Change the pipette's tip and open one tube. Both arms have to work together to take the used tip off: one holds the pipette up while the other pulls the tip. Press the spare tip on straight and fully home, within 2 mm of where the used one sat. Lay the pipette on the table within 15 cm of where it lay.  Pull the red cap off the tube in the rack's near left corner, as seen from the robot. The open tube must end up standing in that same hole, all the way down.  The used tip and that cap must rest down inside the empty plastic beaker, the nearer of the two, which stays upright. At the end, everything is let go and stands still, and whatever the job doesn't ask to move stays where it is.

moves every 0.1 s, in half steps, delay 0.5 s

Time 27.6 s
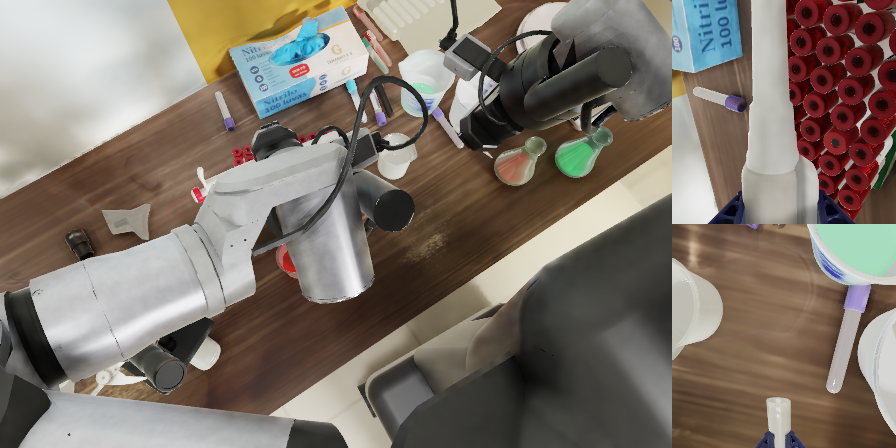C575 R544664332471594520564504576007e612573352 L476656315478583552533556424033e446572244

R415494515502438504494
R414494517504438505494
R419496515504440505494
R424496516502444504494
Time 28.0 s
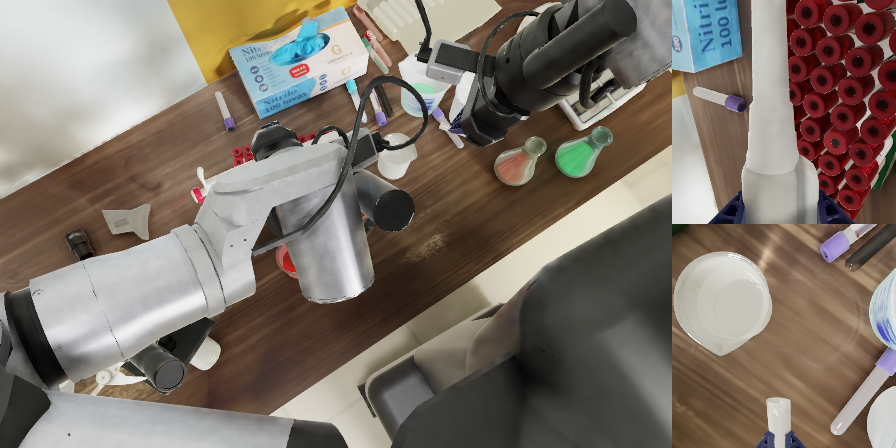C575 R537661332464593507526503596007e612567353 L476656315478583552533556424033e446572244

R434494510502462504494
R446492505503478502494e456522488
R456494493502486501494e462520489
R458494485
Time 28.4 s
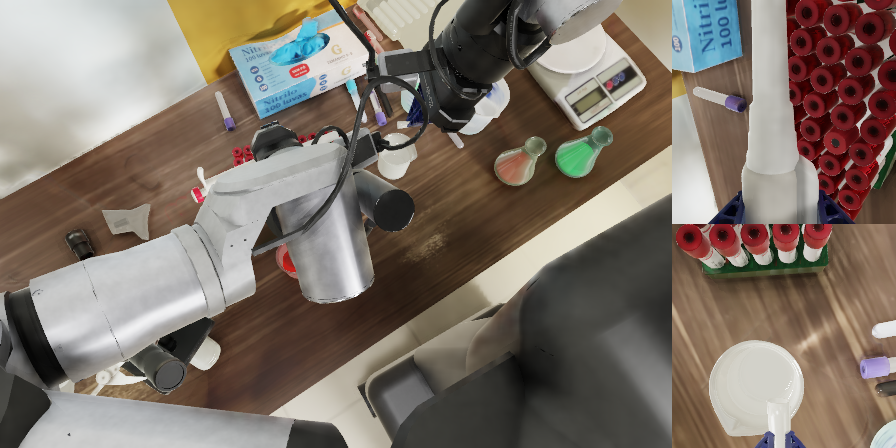C575 R521661333463592489477502597007e603567352 L476656315478583552533556424033e446572244

R477496491
R491494499
R499496502
R499496502
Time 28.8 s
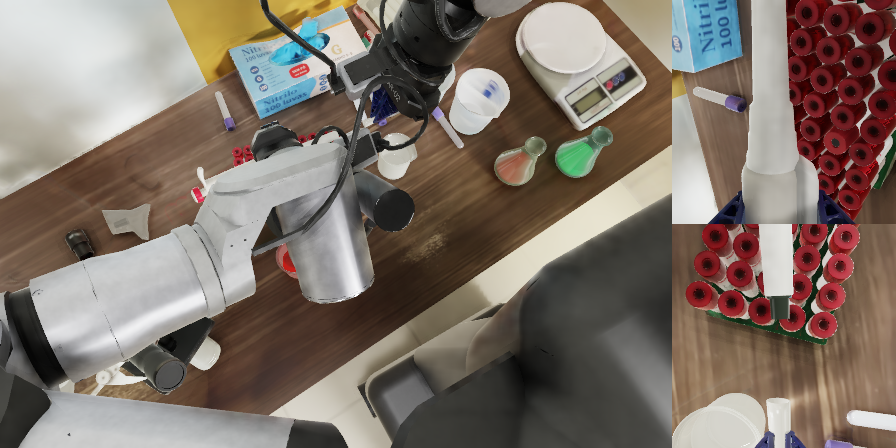C575 R509660333466592481452500588007e592570350 L476656315478583552533556424033e446572244

hold
hold
hold
hold
